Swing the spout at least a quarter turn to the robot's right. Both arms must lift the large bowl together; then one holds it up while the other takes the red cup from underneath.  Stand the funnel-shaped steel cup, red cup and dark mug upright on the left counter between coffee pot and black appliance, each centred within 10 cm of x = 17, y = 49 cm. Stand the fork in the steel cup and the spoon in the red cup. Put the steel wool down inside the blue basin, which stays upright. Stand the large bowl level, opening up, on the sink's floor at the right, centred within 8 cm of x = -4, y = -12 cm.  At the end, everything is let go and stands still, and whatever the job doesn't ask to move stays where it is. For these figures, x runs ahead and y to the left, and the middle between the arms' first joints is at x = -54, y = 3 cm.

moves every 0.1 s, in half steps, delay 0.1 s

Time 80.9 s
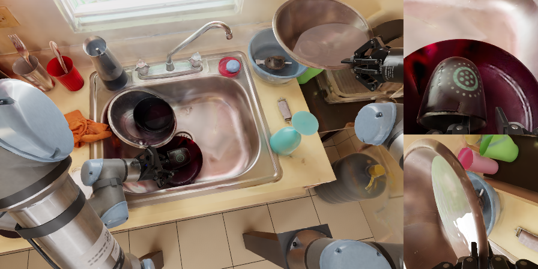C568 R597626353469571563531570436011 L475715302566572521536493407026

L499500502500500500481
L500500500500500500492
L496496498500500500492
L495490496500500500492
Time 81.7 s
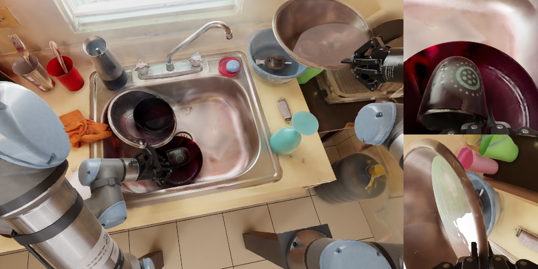C568 R597626353469571563531570436011 L474713302567572521536493407009

L472414474
L476426476
L484450482
L490470489
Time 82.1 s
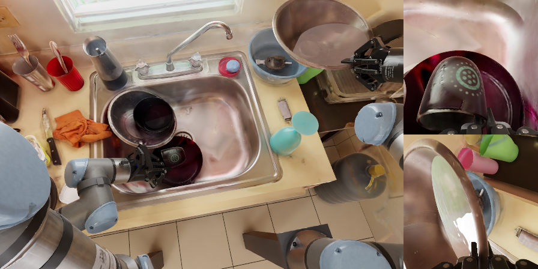C568 R597626353469571563531570436011 L471703299567572521536494407009

L494484493
L497492497
L499496497
hold
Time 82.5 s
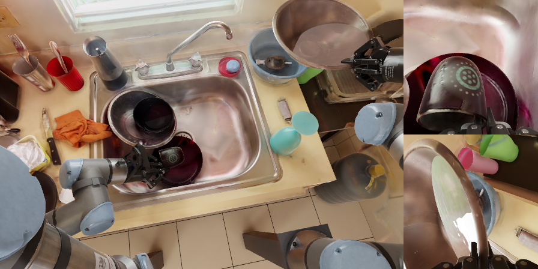C568 R597626353469571563531570436011 L470700298567572521536493407009

hold
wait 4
R487498494 L499484497
R474498490 L496470494
R435494474497504501490 L485426489502502501492
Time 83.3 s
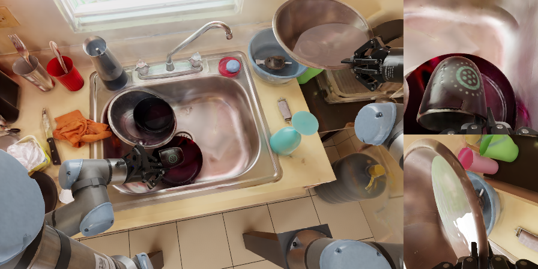C568 R597626353469571563531570436011 L470699298567572521536494407009

R400490463496506500490 L474390486505502504492
R362488450490520502490 L445354490515508511492
R333490441484530501490 L422332497526514521492
R315496437477548503490 L390328514539524531492
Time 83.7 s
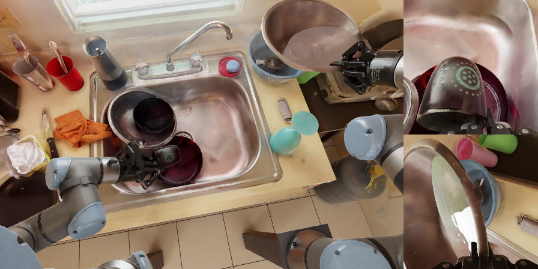C568 R586625349471573562529569434011 L467688297566572521535496406009

R306500433472562503490 L368330525549530542492
R302510433471578502490 L346346539557538553492
R301516435471588500490 L331358552560544561492
R299526439474596499490 L316378565563548569492
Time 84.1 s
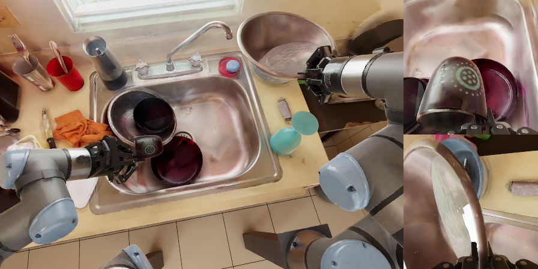C568 R563626342484580558511560421011 L452668300557577529522519404009

R295536439476602495490 L307392575563552575492
R289552441481606493490 L301410585562556581492
R283566440484608493490 L295422593559560587492
R282584444489602491490 L291438600554562593492
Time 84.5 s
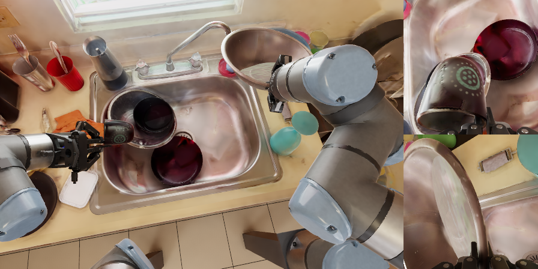C568 R542630336504586550483550415011 L430655308540583540493546412009

R280602448492596490490 L289450606549562595492
R287622455496578489490 L291466611543562599492
R299636463498560490490 L291476615536560598492
R324650476501538494490 L293492621530558597492
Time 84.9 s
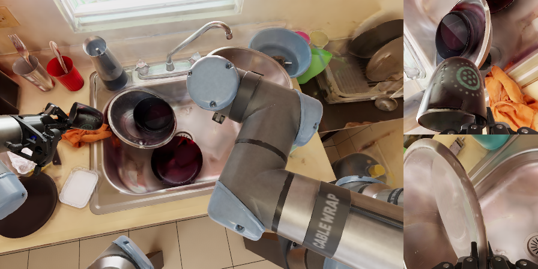C568 R518640330524588541454547425011 L405649321519584550452553430009

R342658485500522496490 L294506623524556597492
R373656494501512498490 L299524626519552592492
R394648500 L305540628515548588492
R428620502 L319564626509540577492
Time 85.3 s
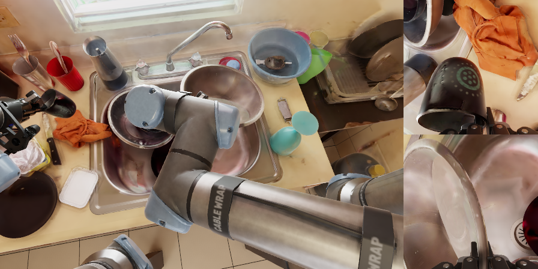C568 R497661328531587537446549431011 L377650337496581559417530453009

R453594503 L331582623505534566492
R473560501 L364596609504524548492
R487536500 L391606593502516534492
R494520499 L427596568502510521492
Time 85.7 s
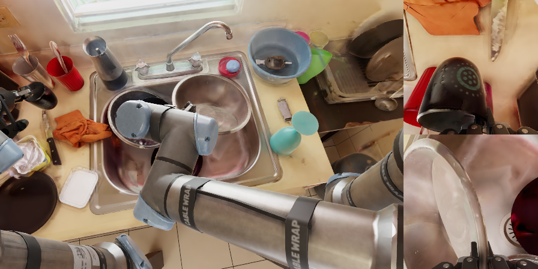C568 R491670329531587537445549432011 L360658349484577562407510464009

R498512499 L454584547501504512492
R500506500 L475560530499502506492
R500504500 L487542518
L493524510
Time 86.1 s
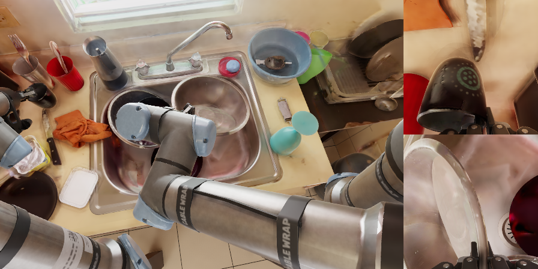C568 R491672329531587537445549432011 L353669356481576562406504467009

L498514505
L498506504
L500502504
L501500503
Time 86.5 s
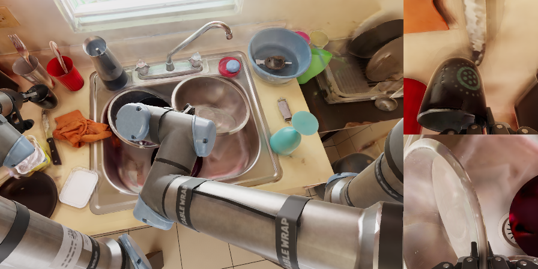C568 R491672329531587537445549432011 L352671356481576562406503467009

L501500503
hold
R502508501 L499500502502500501522
R502518501 L499500502500500500522
R503544503501500498490 L499500502501500498522
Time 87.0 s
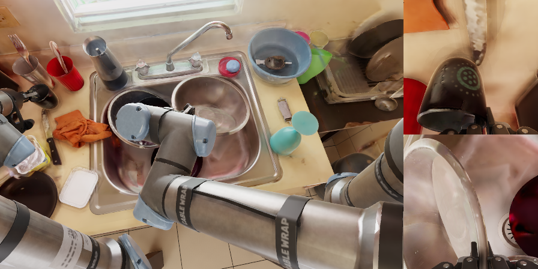C568 R491673329532587537445549432011 L352671357481576562406503467009

R504568506 L500500500501500498522
R506590507502502496490 L502496495501500498512
R506606507 L503490488
R505614504 L508468468
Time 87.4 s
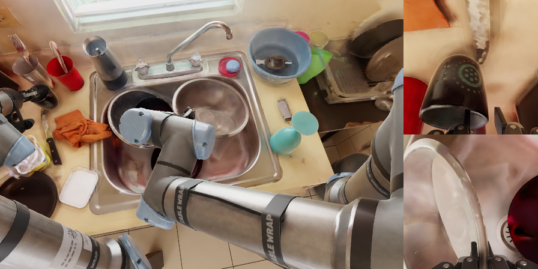C568 R491681329532587537446549432011 L352671357481576563406504467030

R503616503 L515446452
R503610503 L525414426500500500505
R502602501 L534390406499500502505
R500590500 L546368389499500502526
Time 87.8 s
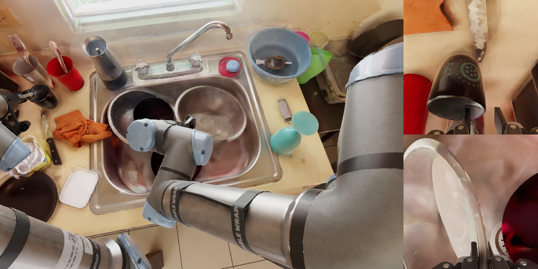C568 R491693329533587537446550433011 L354665352481575563406504467031

R499582497 L556354378499500502526
R497576497 L567348372500500500540
R497572497 L575344369500500500540
R498564495 L576352377500500500539
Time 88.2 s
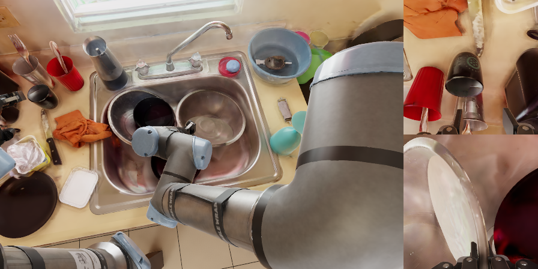C568 R491703329533587538445550433011 L360647339481575563406503467053

R500558496 L577362384500500500531
R501544498 L566390405498500499518
R501534498 L554416426498500499513
R501522498 L536446450
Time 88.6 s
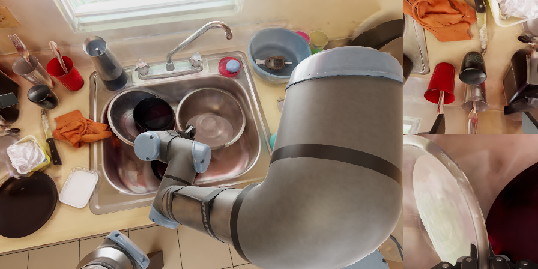C568 R490710329533587538445550433012 L369629324481575563406504467088

R503514499 L523470469
R503508499 L513484482
R503506499 L507494490
R503504499 L502498495
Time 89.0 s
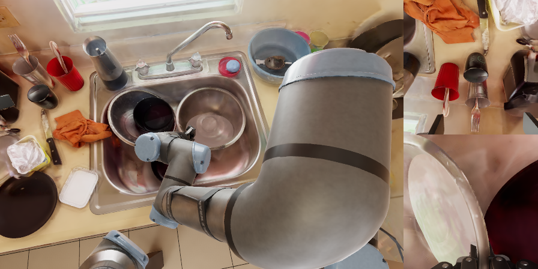C568 R490711329533587538445550433012 L372625321481576563406504467088

R503504499 L502500496
R503504499
R503504499
R503504499
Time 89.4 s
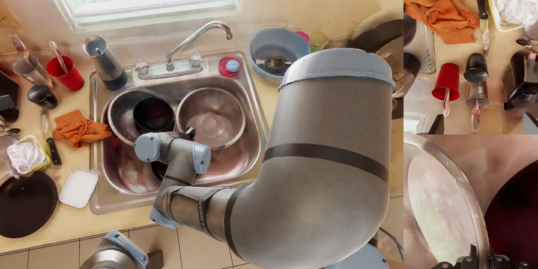C568 R490711329533587538445550433012 L372625320481576562406504467088

R503504499
R503504499
R503504499
R503504499
R503504499500500500520
R503504499500500500520
R503504499500500500520
R503504499500500500520
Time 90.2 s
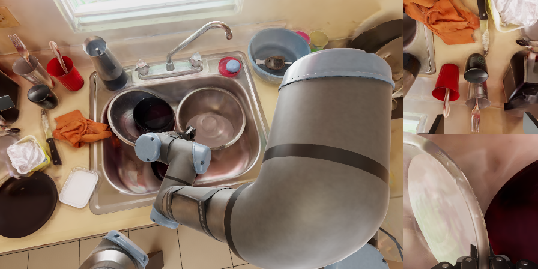C568 R491711329533587538445550433022 L372625320481576562406504467088

R499498497500500500510
R495492496
R488472488
R481452478
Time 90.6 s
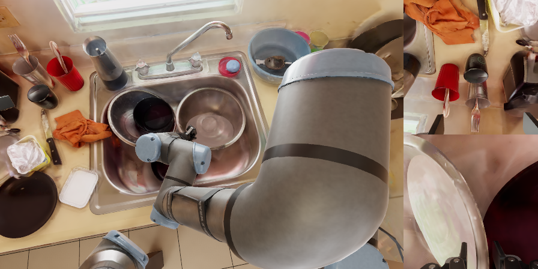C568 R491711328533587538445550433032 L372625320481576562406504467088

R476414467
R474384455
R487350446500500500506
R502326442500500500506
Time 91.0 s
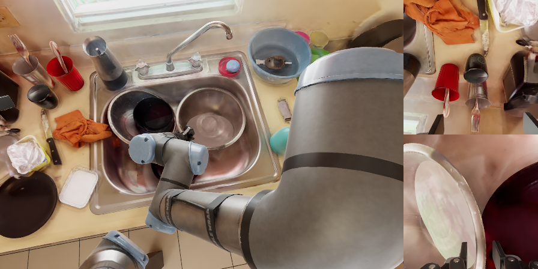C568 R488703325533586538446550433032 L372625320481576562406504467088

R528308443500500500522
R552300445500500500522
R574298448500500500536
R593300450500500500536
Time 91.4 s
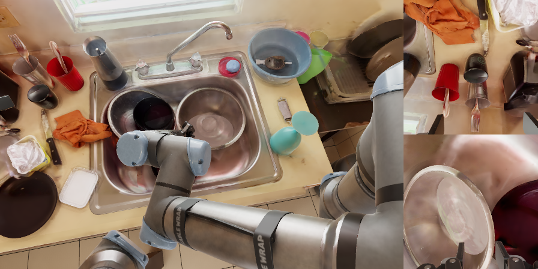C568 R490681318533586538446550433046 L372625320481576562406504467088

R607304454500500500533
R616306458500500500531
R616320463500500500519
R614330467500500500513
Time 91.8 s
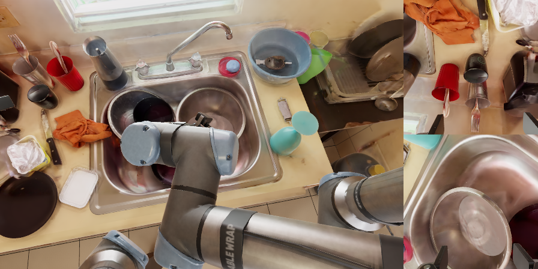C568 R502657313533586538446550433080 L372625320481576562406504467088

R596364473
R575394480
R550430488
R530458492
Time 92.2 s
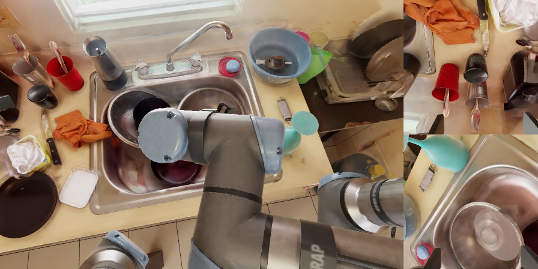C568 R514640309534586538446550433088 L372625320481576562406504467088

R515478496
R508488497
R503494499
R501496498
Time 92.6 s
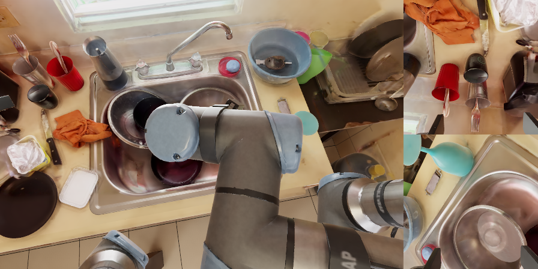C568 R517637309534586538446550433088 L372625320481576562406504467088

hold
hold
hold
hold
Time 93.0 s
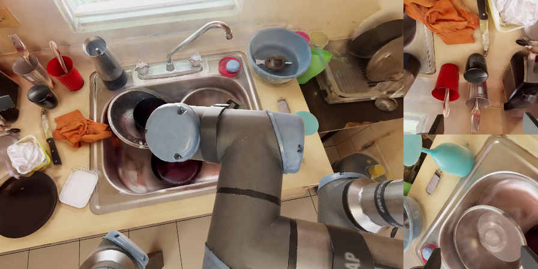C568 R517636309533586538446550433088 L372625320481576562406504467088

hold
hold
hold
hold
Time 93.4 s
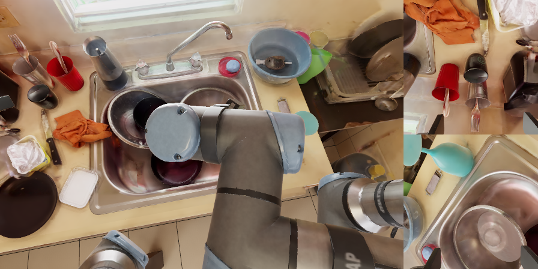C568 R517636309533586538446550433088 L372625320481576562406504467088

hold
hold
hold
hold
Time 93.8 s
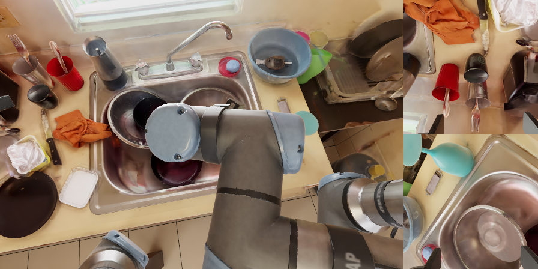C568 R517636309533586538446550433088 L372625320481576562406504467088

hold
hold
hold
hold
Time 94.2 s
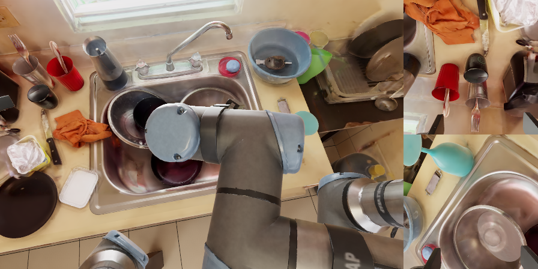C568 R517636309533586538446550433088 L372625320481576562406504467088

done
